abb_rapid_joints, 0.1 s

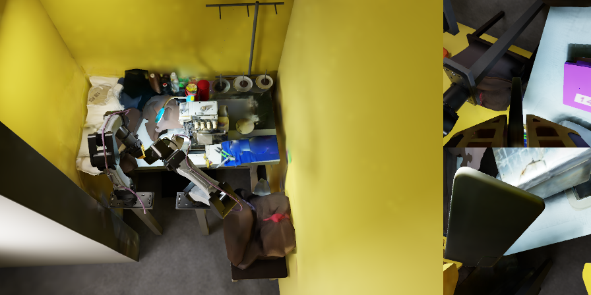R joints 49 46 42 -52 16 65, 174 -29 146, 56 22 -80, -22 -89 -41, 91. L joints 7 96 62 -83 26 -92, 195 108 86, -34 -49 -80, 88 14 -46, 10. Camera -442 -283 1421, 45 1 -89, 1 -100 -1
T_ROB_R: MoveAbsJ [49.3,45.5,41.5,-52.2,16.3,64.7], vmax, fine, tool0;
T_ROB_R: g_MoveTo 91.3;
T_ROB_L: MoveAbsJ [6.8,96.0,62.4,-82.6,26.4,-92.2], vmax, fine, tool0;
T_ROB_L: g_MoveTo 9.6;

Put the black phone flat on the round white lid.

T_ROB_R: g_MoveTo 91.8;
T_ROB_L: MoveAbsJ [8.0,97.3,50.2,-80.3,49.3,-101.7], vmax, fine, tool0;
T_ROB_L: g_MoveTo 0.0;
